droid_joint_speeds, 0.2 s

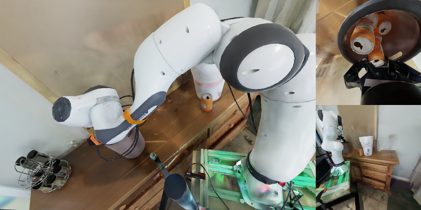R joints 51 19 46 -103 -49 119 91, 675 -69 232, 24 -44 -87, 88 47 1, 57. Camera 229 228 725, 34 -60 -73, -94 -21 -27

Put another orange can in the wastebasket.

[0.03, 0.03, -0.01, 0.03, -0.02, -0.05, 0.00, 0.19]
